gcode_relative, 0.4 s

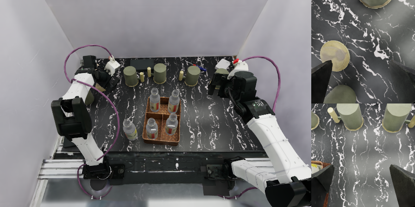R 343 -249 257, 89 3 -46, -2 -100 -9, 90. L 473 326 118, 58 -31 -75, -66 -72 -21, 90. Camera -98 44 853, 50 1 -86, 1 -100 -1

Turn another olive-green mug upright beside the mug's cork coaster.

T2 G91 G1 X14.1 Y-29.8 Z-4.5 A-13.4 B-6.0 C5.0 S90.8
